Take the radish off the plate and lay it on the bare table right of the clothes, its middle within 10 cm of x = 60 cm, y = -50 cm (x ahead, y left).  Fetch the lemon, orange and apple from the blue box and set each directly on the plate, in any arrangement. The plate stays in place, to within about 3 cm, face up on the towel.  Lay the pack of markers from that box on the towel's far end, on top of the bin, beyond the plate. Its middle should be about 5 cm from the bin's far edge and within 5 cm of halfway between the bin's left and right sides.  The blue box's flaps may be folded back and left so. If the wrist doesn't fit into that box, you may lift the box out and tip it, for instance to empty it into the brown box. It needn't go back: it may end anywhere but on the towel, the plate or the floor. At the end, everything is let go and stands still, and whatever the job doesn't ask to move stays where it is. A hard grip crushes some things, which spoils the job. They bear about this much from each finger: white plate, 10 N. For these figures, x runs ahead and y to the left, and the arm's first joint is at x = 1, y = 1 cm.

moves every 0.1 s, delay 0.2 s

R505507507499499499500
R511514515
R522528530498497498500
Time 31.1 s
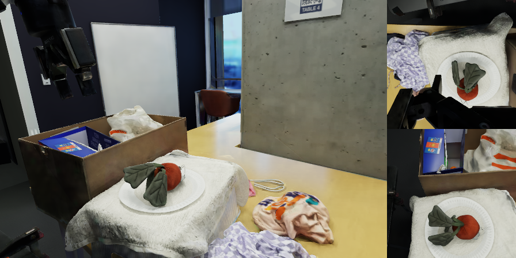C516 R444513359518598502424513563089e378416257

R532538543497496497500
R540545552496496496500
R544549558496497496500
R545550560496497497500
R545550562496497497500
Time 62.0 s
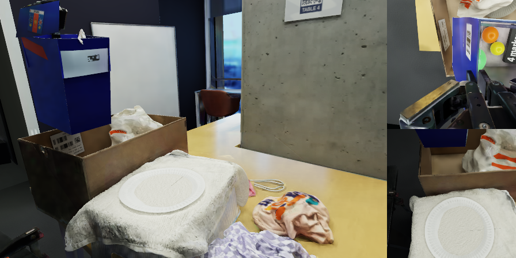C516 R393478439489599510575515436011e407432315

hold
hold
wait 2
R502498499501506500490
R503497499502513500490
R505493499504527501490
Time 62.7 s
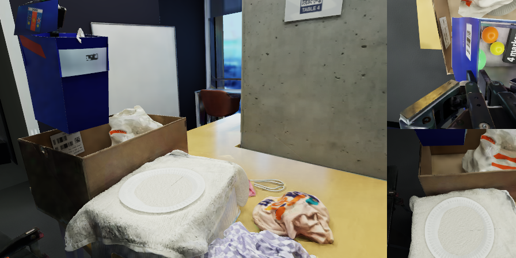C516 R393477439488599509575516436011e407431314

R508491500507537501490
R510491499508544500490
R512492496508547499490
R514494495508549499490
R515495495508549499490
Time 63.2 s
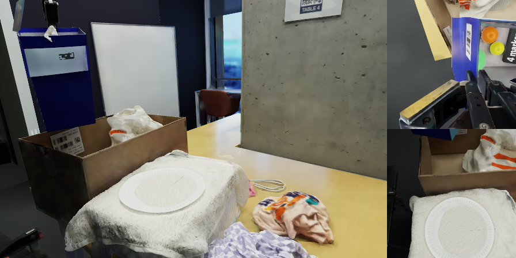C516 R393473441488598518549521415011e405428310

R517495498508549499490
R519495501509549499490
R523493509513545497490
R526491516517541495490
R534489527523533491490
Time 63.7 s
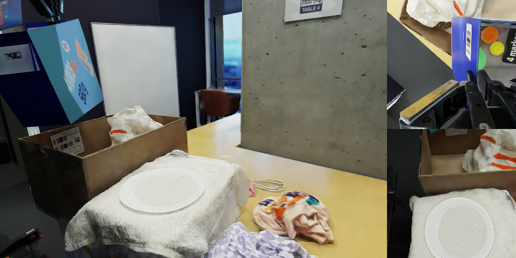C516 R396469440500596528493528404011e400423303

R540487535527527488490
R546487542529523487490
R547488546530521486490
R545490548530515486490
R539493551529508487490
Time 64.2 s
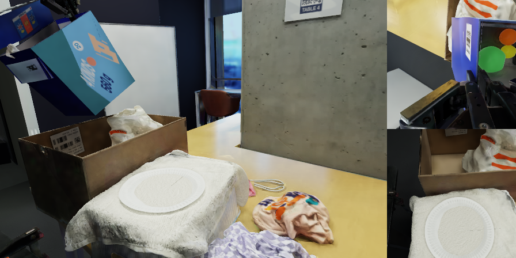C516 R410463452525583549463555425011e398422301

R534498552529501487490
R532501552528498487490
R527506547527496486490
R521509543527495487490
R511513536525493488490
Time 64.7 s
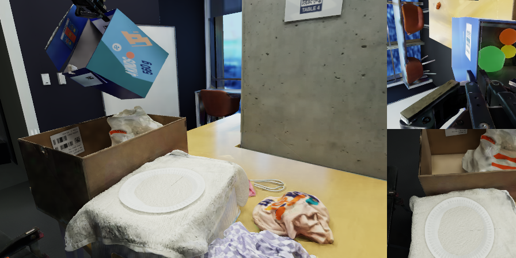C516 R429459469546555570470584455011e402425307

R504516530522492490490
R495521521519492492490
R489525513518492493490
R484528505517491494490
R483531498516492494490
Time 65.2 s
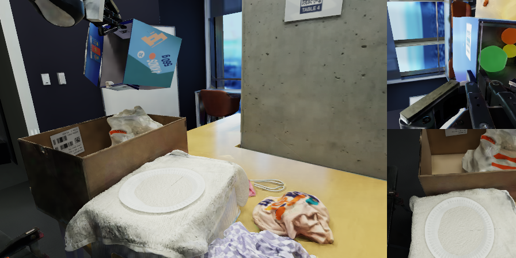C516 R437463478551523583487597481011e405430313

R485530493513494495490
R484527489511496496490
R484522489508496497490
R484518488506496497490
R485515487505496498490
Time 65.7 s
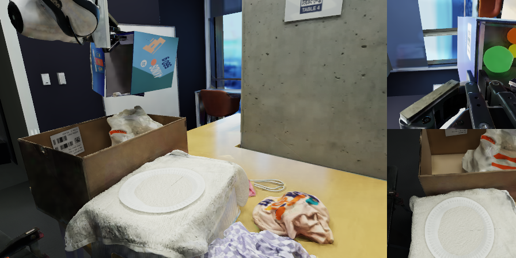C516 R435471479547503588496600499011e404431315

R486513486504497498490
R485512485504497498490
R484511484504497498490
R484511483504496497490
R484511483504496497490
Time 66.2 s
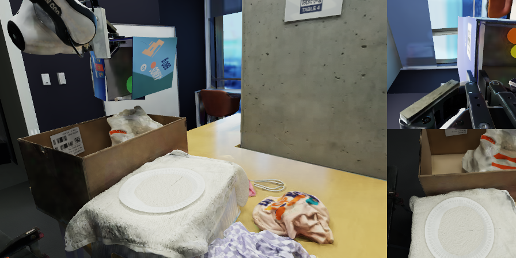C516 R434475477547496588499600505011e403431315

R484511483504496498490
R484511483504496498490
R483511483504495498490e489492491
R483511483504495498490e489492491
R484511483504495498490
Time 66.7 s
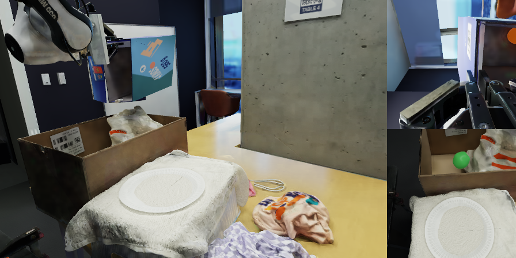C516 R433476475547490588502599511011e402430314

R485511483504496497490
R486512482503496497490
R486513482503496497490
R485513481503496498490
R485512481504495498490
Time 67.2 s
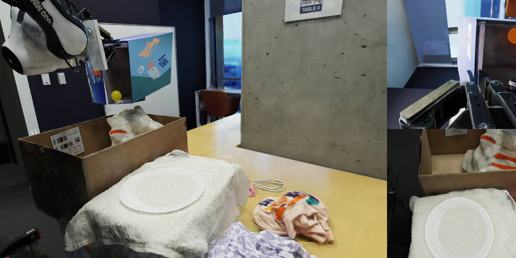C516 R431477472546483587505599516011e400429314

R485512481504495498490
R485512481504495498490
R484512480503495498490
R483512479503495498490
R481511477503495497490
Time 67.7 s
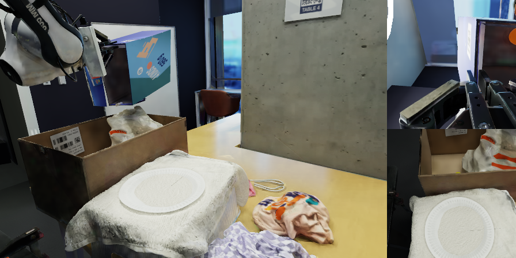C516 R430479469546477586507597522011e400429313

R480511476503495497490e488492490
R480511475503495498490e487492490
R479511474503494498490
R480511473503494498490
R481512472503494498490
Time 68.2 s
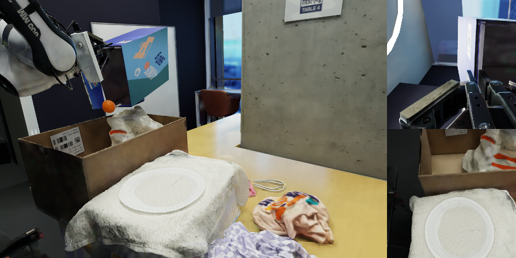C516 R427480464545471585511596527011e397428313

R480513471503494498490
R479513471503494498490
R478514470503494498490
R478514470502494498490
R478515471502494499490
